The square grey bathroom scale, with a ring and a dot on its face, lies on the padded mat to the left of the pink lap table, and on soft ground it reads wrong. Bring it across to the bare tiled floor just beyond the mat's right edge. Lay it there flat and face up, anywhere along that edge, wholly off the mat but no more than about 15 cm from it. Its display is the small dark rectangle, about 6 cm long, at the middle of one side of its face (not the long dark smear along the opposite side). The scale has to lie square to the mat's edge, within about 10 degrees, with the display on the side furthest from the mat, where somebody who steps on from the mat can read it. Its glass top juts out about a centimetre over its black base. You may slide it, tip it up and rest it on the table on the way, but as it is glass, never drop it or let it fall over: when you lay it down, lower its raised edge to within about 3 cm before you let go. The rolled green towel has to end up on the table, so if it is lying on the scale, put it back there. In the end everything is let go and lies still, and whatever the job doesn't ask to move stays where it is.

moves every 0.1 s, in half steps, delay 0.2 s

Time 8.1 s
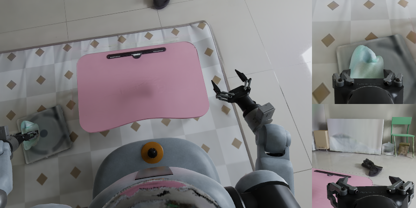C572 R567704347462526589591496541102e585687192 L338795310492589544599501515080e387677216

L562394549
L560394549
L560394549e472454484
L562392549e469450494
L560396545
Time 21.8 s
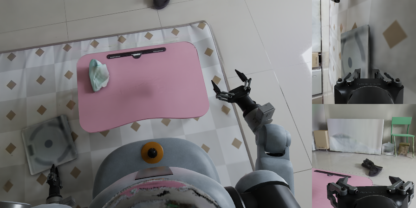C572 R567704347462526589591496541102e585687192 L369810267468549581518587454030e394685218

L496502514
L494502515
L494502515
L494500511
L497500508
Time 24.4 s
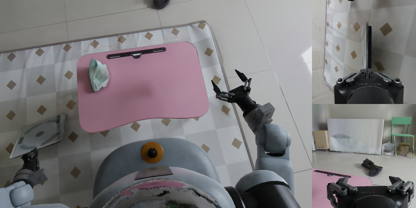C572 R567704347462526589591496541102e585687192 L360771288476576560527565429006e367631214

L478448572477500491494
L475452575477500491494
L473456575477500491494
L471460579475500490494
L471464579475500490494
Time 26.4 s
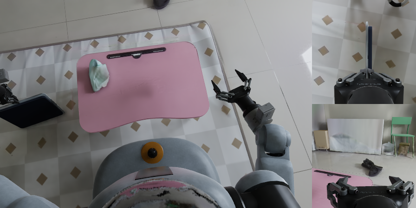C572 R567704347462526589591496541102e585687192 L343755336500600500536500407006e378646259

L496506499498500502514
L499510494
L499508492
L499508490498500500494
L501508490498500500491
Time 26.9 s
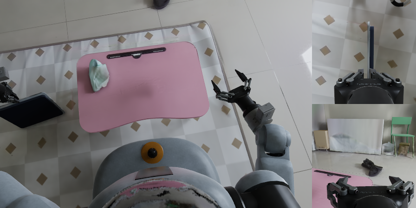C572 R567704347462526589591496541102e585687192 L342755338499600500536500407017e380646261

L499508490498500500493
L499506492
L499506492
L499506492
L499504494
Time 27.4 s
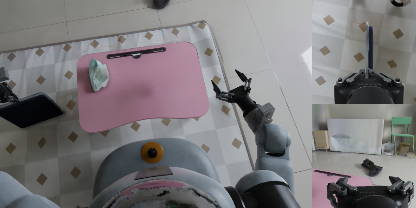C572 R567704347462526589591496541102e585687192 L342756337500600500536500407008e380646261

L499504494
L499506494
L499504494
L499504494
L499504492
L499504492
L499506494
L499506494
L499504494
L501498496
L500492500
L500492498498500502506
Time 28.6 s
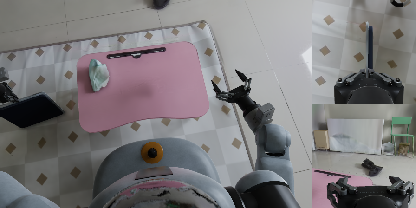C572 R567704347462526589591496541102e585687192 L342756337500600500537500407007e380646261

L501492496500500502506
L503492494500500500514
L503494494500500500511
L505498495502500500514
L505498495502502500509
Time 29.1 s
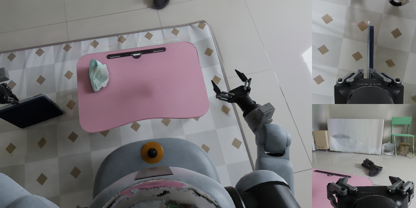C572 R567704347462526589591496541102e585687192 L343755335499600498537499407021e379646259

L505504493500502498519
L507508495500500500515
L507512493500500500510
L507516491
L507522491
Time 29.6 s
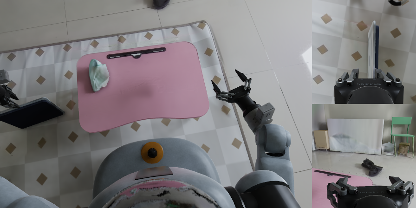C572 R567704347462526589591496541102e585687192 L343755334499600500537500407042e377645257

L507528491
L508530489
L508530487
L510530485
L510530485
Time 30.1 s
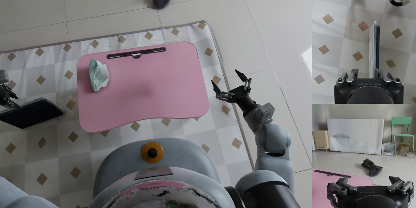C572 R567704347462526589591496541102e585687192 L342755335499600501537501407043e378645257

L510530485
L510530485
L510530485
L510530485
L510530485
L510530485
L510530485
L510530485
L510530485
L510530485
L508520489496502499492
L507508495496502499492
L504506501496502499482
L501498504496502499486
L501498504498502500491
L499498510500502500484
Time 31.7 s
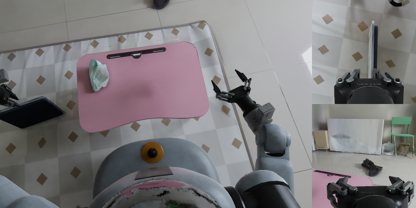C572 R567704347462526589591496541102e585687192 L343755335500600499537499407026e378646259

L498498516500500500486
L498498516502500502490
L499492510
L499486508
L499488508
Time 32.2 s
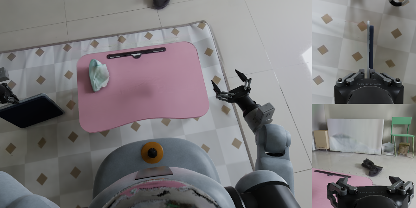C572 R567704347462526589591496541102e585687192 L342756336499600498537499407011e380646261

L499488510
L499488510
L499490510
L497490510
L497488510
L499490510
L499494506
hold
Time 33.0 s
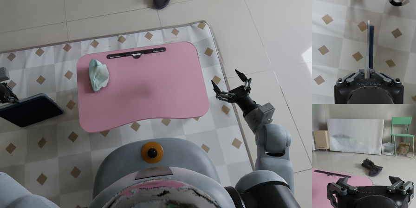C572 R567704347462526589591496541102e585687192 L342754337499600499536499407011e379646261

hold
hold
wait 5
L497498506
L494498511
L494498515
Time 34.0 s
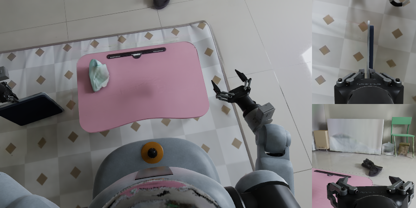C572 R567704347462526589591496541102e585687192 L342754337499600499536499407011e380646262

L494500515
L496500512
L495500503
hold
L501502492498500500509
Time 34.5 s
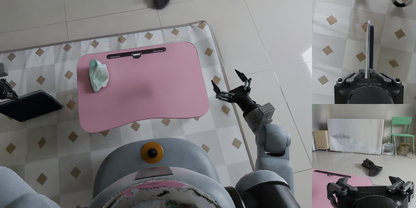C572 R567704347462526589591496541102e585687192 L341754341499600499537500407011e382646265

L505502491498500500509
L506502487500500500518
L506504485500502500513
L510510487498502498509
L509512491
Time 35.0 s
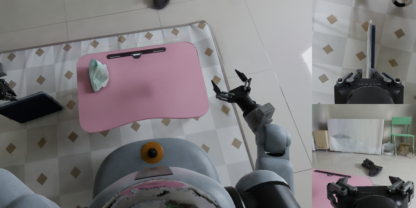C572 R567704347462526589591496541102e585687192 L341752339499600500537500407029e381645263

L507512493
L507512493
L507512493
L505510493
L505508495
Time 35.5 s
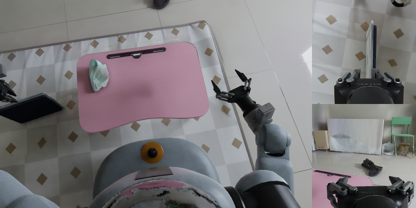C572 R567704347462526589591496541102e585687192 L341753339499600500537500407031e380645262

L503504496
L500504498
hold
hold
hold
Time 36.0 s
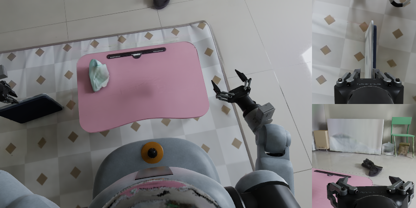C572 R567704347462526589591496541102e585687192 L342753338500600499536499407031e380646262

hold
L497502504502500502494
L497502508502500502494
L496502512504500503488
L494502515504500503491
L495500509502500500494
L494500511502500500491
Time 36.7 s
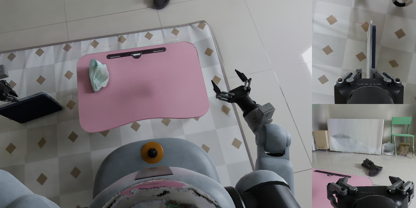C572 R567704347462526589591496541102e585687192 L341754340498600501537502407020e381646263

L492498513504500503492
L494498513504500503494
L496498512
L494498513
L495498509
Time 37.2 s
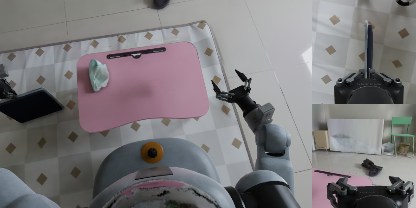C572 R567704347462526589591496541102e585687192 L340754342498600503536503407011e382646265

L495496503
L496498499
L496498499
L496498499
hold
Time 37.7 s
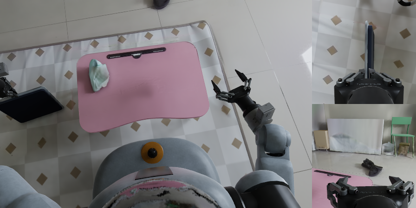C572 R567704347462526589591496541102e585687192 L340754344498600503536504407011e383647266

Le495496493
Le495496493
hold
hold
hold
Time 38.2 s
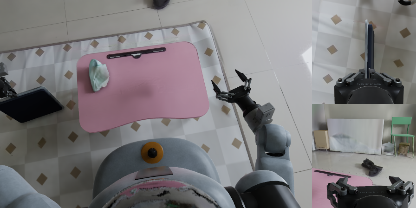C572 R567704347462526589591496541102e585687192 L340754343497600503536504407011e383646266

L503500496502500500509
L505500491502500500509
L506500485500500500518
L508502485500500500513
L508504487500500498521
L508506487500502498515
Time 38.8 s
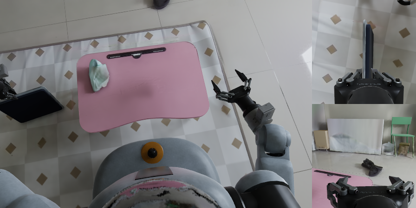C572 R567704347462526589591496541102e585687192 L340754342497600504537505407029e381646263

L505510491500500500509
L503514496
L502512498
L502512500
L500514500
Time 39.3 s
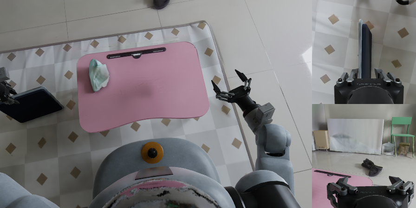C572 R567704347462526589591496541102e585687192 L341756340497600504537505407043e379646260

L502516498
L500514498
L500508498
hold
hold
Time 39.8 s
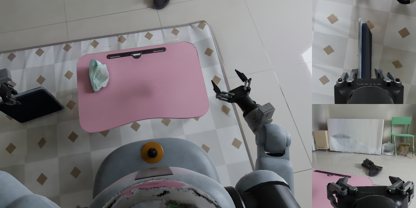C572 R567704347462526589591496541102e585687192 L341759340497600504537505407043e381648262

hold
L503516496
L503532494
L505540491
Re523488497 L505540491
Re529484498 L506526483500500500477
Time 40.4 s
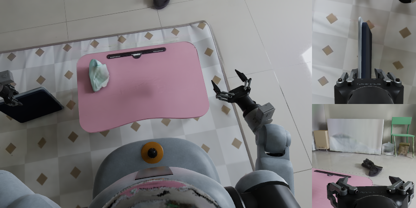C572 R567704347462526589591496541102e586687191 L342763339497600504537505407043e381649261

R498504498 L510512473500500500477
L510502469500500500463
L514502474500502498475
L514500490500502498485
Re514492498 L511500495498500498485
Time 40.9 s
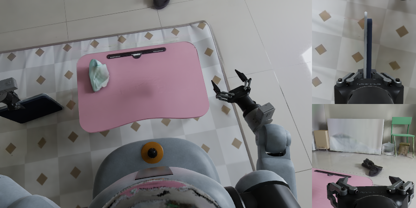C572 R567704347461526588591496541102e589686191 L343767334497600504537505407016e379650256

Re516490498 L515478506508500501485
L525458512516498502490
R492498497505496497500 L531436523524500503490
R486496496509492491500 L534424531527500506490
R484498496510488489500 L540422532527500506490
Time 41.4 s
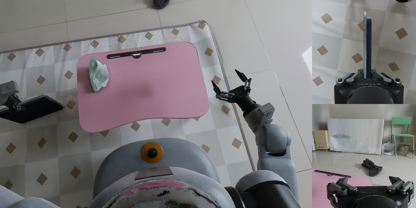C572 R567703347461525589591495541102e591685191 L346761333494599512538513408016e374646247

R490500497505492493500 L531448523518502503490
R488498496507492491500 L529448522518502503490
R480494495512488488500 L529434522525498506490
R479496493512484486500 L531420527529498506490
R479496493514484484495 L539420528531500506490
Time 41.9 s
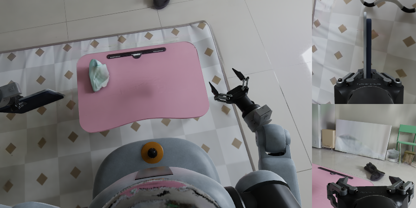C572 R563702346455521587586482549102e593683192 L353748336489595529538531413016e369638232

R477494493514484484495 L543422526531500506490
R477496493512486488500 L537426521529502506490
R478494495514484486490 L535426523529502506490
R477494493516482484491 L537420525533500507490
R480494495514486486493 L533426525529500506490
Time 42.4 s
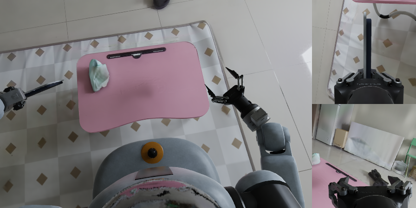C572 R557700344446518582574465557095e598682194 L362733339484585550537552423016e366630219

R478494495512486486487 L537426525530502504490
R477490493514484486489 L541424526534502505490
R480490495514484488492 L537426525532504504490
R480494495514484486488 L543434522528504502490
R477492493516482484489 L547434525530504502490
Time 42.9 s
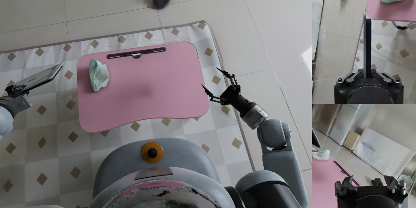C572 R551699342437515576560448561079e602681197 L371718342482570569535570438016e366624211

R479490493514486488492 L543436526530504504490
R481492493514486488490 L551442525528506502490
R477490493516482484491 L559446524528508500490
R480492495514484486494 L555448524526508500490
R481490493514484488494 L559452523524510501490
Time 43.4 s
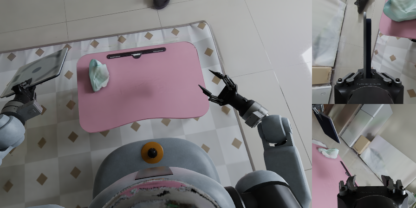C572 R546697340428515568543433560062e605681200 L382708345484554583533582453016e367622210

R479492491516484486495 L565454523524512501490
R481490493516484488500 L569456524524512501490
R481490493514486490500 L574458520522516501490
R483492494514486488500 L574462517520518501490
R479490491514484488500e529486524 L576462517522520501490
